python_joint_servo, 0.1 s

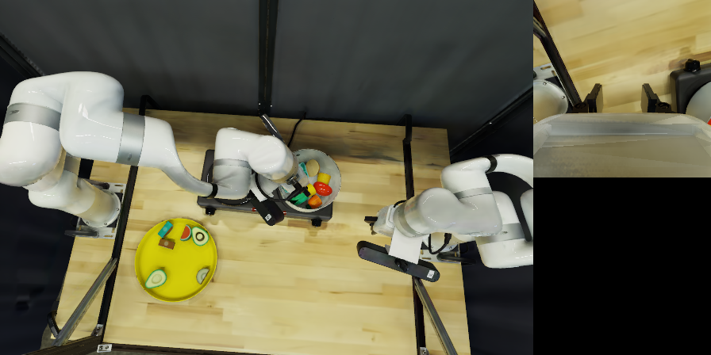R joints 11 -51 -21 1 71 -65, -45 -303 201, 0 0 -100, 26 96 0, 46. L joints 5 13 -75 11 45 -222, 82 -64 216, 17 -27 -95, -76 -65 5, 45. Camera -204 3 1084, 31 1 -95, 7 -100 1
right.servo_j([0.186, -0.889, -0.359, 0.010, 1.247, -1.126])
right.gripper.move(0.046)
left.servo_j([0.091, 0.231, -1.312, 0.194, 0.788, -3.882])
left.gripper.move(0.045)

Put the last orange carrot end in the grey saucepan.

left.servo_j([0.145, 0.320, -1.459, 0.197, 0.802, -3.888])
left.gripper.move(0.034)
